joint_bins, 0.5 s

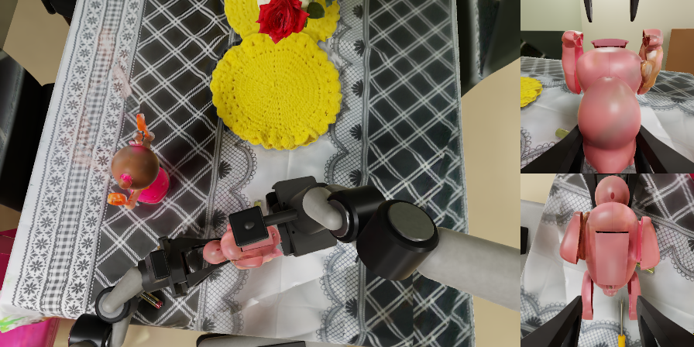R joints -51 36 -58 -118 -1 53 -67, 446 23 180, -7 34 -94, 98 18 -1, 44. L joints -11 52 -46 -80 51 -47 -63, 432 117 89, 19 -98 6, -98 -20 -1, 36. Torso joints 616. Base. Camera 359 96 804, 28 -8 -96, -11 -99 5

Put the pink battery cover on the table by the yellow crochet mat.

132 121 124 135 123 129 134 127 128 128 128 128 128 128 128 0 128 128 128 128
